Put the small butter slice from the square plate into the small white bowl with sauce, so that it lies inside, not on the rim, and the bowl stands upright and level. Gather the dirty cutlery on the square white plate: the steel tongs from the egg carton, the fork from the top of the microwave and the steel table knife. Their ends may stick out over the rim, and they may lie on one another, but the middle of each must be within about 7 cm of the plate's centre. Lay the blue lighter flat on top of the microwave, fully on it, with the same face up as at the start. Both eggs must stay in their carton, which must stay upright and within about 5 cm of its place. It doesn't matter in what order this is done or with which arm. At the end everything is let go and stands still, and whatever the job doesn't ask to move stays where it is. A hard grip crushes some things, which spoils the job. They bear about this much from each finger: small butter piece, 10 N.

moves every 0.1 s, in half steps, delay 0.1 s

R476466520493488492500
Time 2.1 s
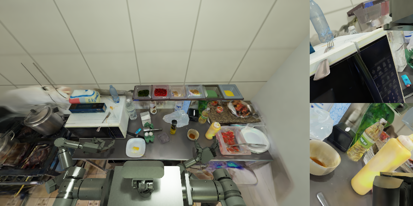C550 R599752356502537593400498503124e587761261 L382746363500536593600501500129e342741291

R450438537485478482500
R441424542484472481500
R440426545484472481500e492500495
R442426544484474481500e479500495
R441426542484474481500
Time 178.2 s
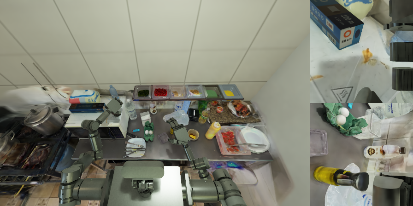C550 R531729370456578545480540411121e593760258 L409714421456588515505486599022e386735327

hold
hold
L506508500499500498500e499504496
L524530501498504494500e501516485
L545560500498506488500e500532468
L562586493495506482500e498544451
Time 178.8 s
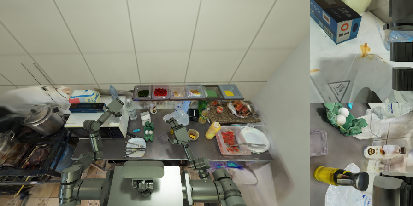C550 R531729370456578545480540411121e593760258 L412718421459590515507486599022e386738324

L575608484494508479500e498550439
L583624470492508475500e499554425
L586632456488504470500e498552417
L581628443488502468500e497544415
L575622434488500468500e497538413
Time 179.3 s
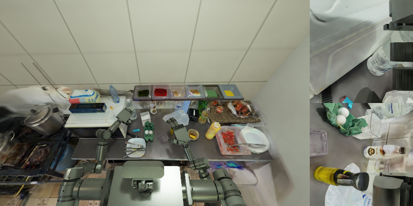C550 R531729370456578545480540411121e593760258 L434748414482598511509491599022e385750306

L562606433487498471500e498530422
L548588436488496475500e497520432
L534564448491496482500e497514448
L519540467494498490500e498508468
L508514486e498502490
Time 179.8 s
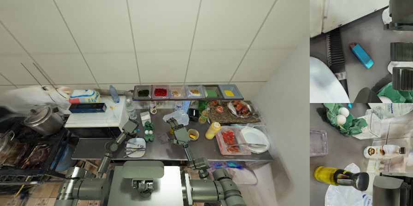C550 R531729370456578545480540411121e593760258 L448772398505600500507500600022e385757289

L501502497
hold
hold
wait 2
L500506504e503500503
L496520517499496503500e504498511
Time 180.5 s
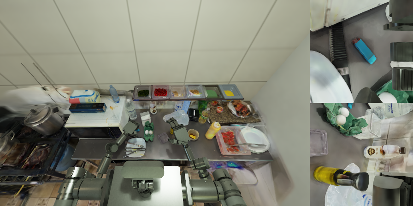C550 R531729370456578545480540411122e593760258 L448773397506600499506500600022e385757288

L491538533498492505500e505494524
L484552547497490510500e507490534
L482560552498488511500e509488539
L476564554499488515500e510484543
L473566551500488517500e510482543
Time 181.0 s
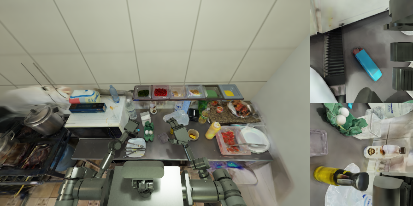C550 R531729370456578545480540411122e593760258 L444787408498600497497503600022e386754295

L472562545501490519500e510482543
L472550539503492518500e509482539
L474538534504494516500e507482534
L479526523503496514500e505486524
L486514514502498510500e506492515
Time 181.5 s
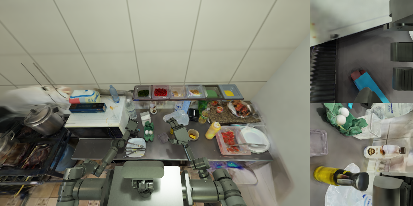C550 R531729370456578545480540411122e593760258 L436801418482598498489500599023e388750305

L498504505e501498504
hold
hold
hold
hold
L497502499500500500512
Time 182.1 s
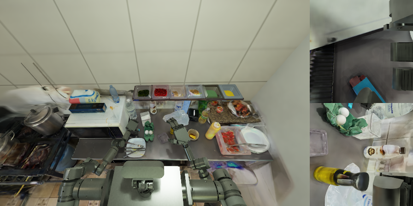C550 R531729370456578545480540411122e593760258 L436802419479598499489499599023e389749307

L497504499500500500512
L497506499501498502505
L497504499
L499504498
L499504498
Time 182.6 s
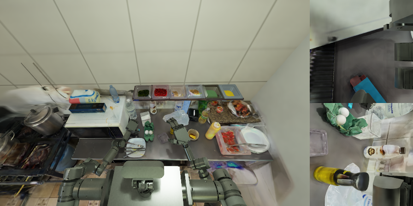C550 R531729370456578545480540411122e593760258 L435802419479598499488498599032e389749307

L497504499499498503500
hold
L502504499500500500508
L499504498500500500508
L499504498
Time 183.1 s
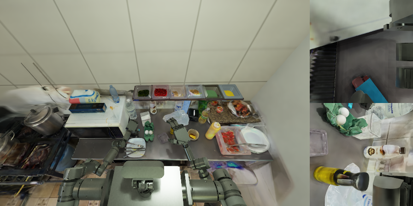C550 R531729370456578545480540411122e593760258 L435804419478597498487499599037e390749306

L499506498
L500504500
L497504499
L497504499501498502500
hold
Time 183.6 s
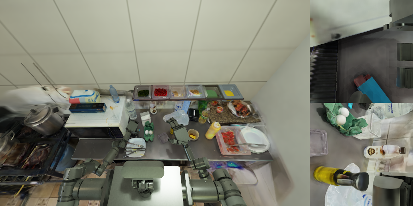C550 R531729370456578545480540411122e593760258 L435805419477597498487499599039e390749306

L502504499
L500504500
L500504500
L500504500
L500504500
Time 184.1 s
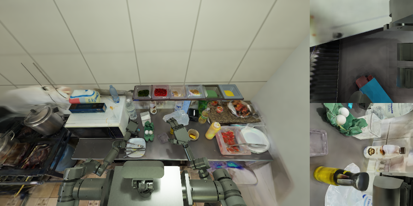C550 R531729370456578545480540411122e593760258 L434806418477597498486499599039e391749306

L500506500
L500504500
L500502500
L501502502
L500504500
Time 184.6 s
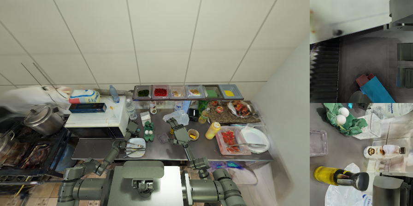C550 R531729370456578545480540411122e593760258 L435807418477597498486499599039e391749307

L500504500
L500506500
L500504500
L500504500
L500504500
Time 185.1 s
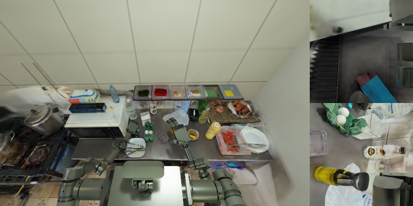C550 R531729370456578545480540411122e593760258 L435808418477597498486499599039e391748308

L500504500
L500504500500500500493
L500504500500500500493
L500504500
L500504500
